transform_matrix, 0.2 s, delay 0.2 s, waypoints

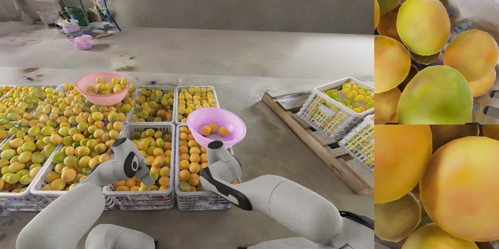R 298 -97 257, -19 -20 -96, 63 -78 3, 58. L 302 282 272, -10 -32 -94, -76 -58 28, 43. Camera -69 64 1083, 69 3 -72, 6 -100 1
right matrix: 0.755 0.627 -0.192 0.298 0.596 -0.779 -0.195 -0.097 -0.272 0.033 -0.962 0.257; gripper: 0.058
left matrix: 0.639 -0.763 -0.102 0.302 -0.746 -0.581 -0.325 0.282 0.189 0.283 -0.940 0.272; gripper: 0.043

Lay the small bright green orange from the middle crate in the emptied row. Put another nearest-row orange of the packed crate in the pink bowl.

right matrix: 0.756 0.626 -0.192 0.301 0.595 -0.779 -0.200 -0.096 -0.275 0.037 -0.961 0.286; gripper: 0.054
left matrix: 0.635 -0.766 -0.101 0.300 -0.750 -0.580 -0.318 0.275 0.185 0.278 -0.943 0.295; gripper: 0.040
